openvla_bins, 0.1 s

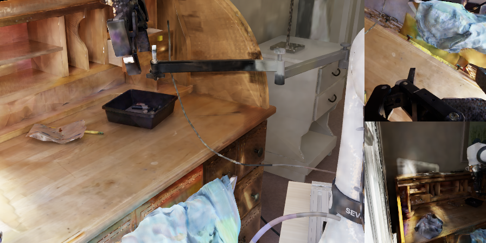R -72 -102 775, 18 82 54, -11 57 -82, 83. Camera 715, 0 -91 -40

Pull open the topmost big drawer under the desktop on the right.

139 124 132 126 128 131 239
